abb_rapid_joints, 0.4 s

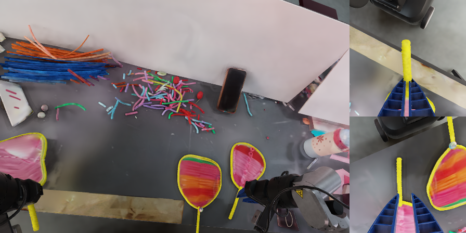R joints 0 -45 17 -119 136 -89 -39, 222 -263 61, -4 11 -99, 36 93 9, 23. L joints 30 80 -9 -113 -97 -47 59, 144 378 75, 0 -26 -97, -43 87 -23, 5. Camera 105 243 865, 40 -27 -88, 7 -95 32
T_ROB_R: MoveAbsJ [0.1,-44.9,16.8,-119.2,136.3,-88.7,-38.5], vmax, fine, tool0;
T_ROB_R: g_MoveTo 23.3;
T_ROB_L: MoveAbsJ [30.3,80.4,-8.8,-113.4,-97.5,-47.1,59.0], vmax, fine, tool0;
T_ROB_L: g_MoveTo 4.9;

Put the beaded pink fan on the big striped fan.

T_ROB_R: MoveAbsJ [-7.0,-49.2,21.5,-113.1,130.9,-88.4,-36.0], vmax, fine, tool0;
T_ROB_R: g_MoveTo 24.2;
T_ROB_L: g_MoveTo 0.0;
